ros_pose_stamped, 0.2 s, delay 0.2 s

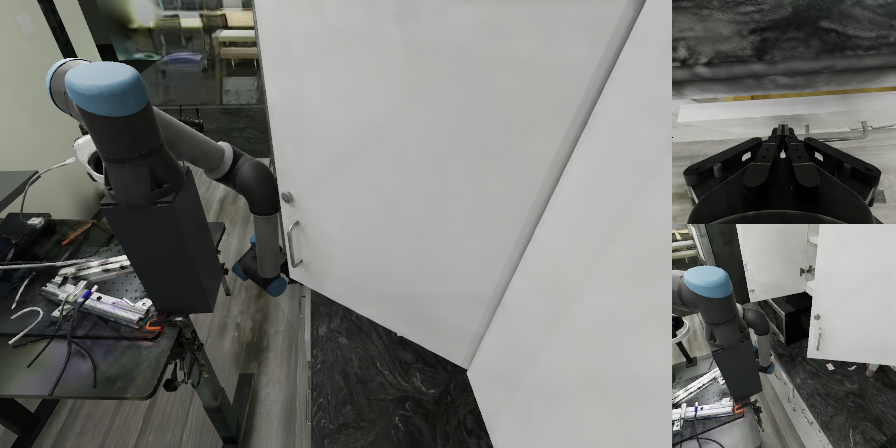R 274 336 -79, 50 -3 -87, -7 -100 -1, 1. Camera 356 -639 1037, 5 77 -64, 100 -7 0
pose: {position: {x: 0.2741, y: 0.3362, z: -0.0788}, orientation: {x: 0.966, y: -0.037, z: 0.258, w: 0.006}}
gripper: {position: 0.0011}

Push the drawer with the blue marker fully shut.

pose: {position: {x: 0.2811, y: 0.3320, z: -0.0829}, orientation: {x: 0.961, y: -0.020, z: 0.275, w: 0.004}}
gripper: {position: 0.0000}
